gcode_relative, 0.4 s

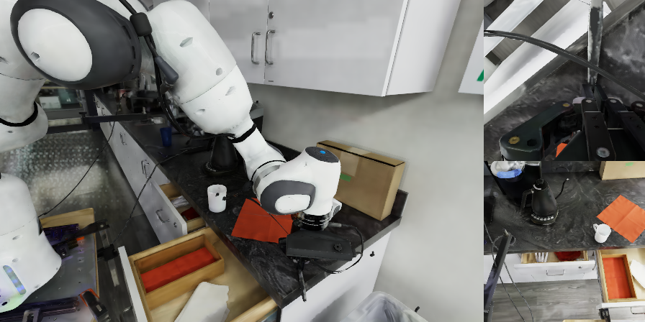R 600 -263 14, 8 11 -99, -79 62 0, 7. Camera 194 -592 511, 50 78 -37, 85 -53 2

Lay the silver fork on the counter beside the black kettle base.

G91 G1 X0.1 Y0.7 Z0.1 A0.0 B0.0 C0.1 S0.0
